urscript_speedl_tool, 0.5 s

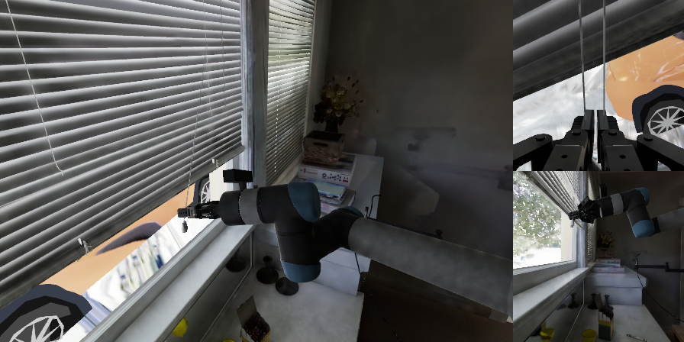R -162 347 551, -91 28 30, 40 42 82, 3. Camera 881, 0 40 92, 100 0 0

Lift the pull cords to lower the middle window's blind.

speedl(in_tool([0.048, 0.031, -0.015, -0.01, -0.01, -0.05]), a=5)
rq_move(254)
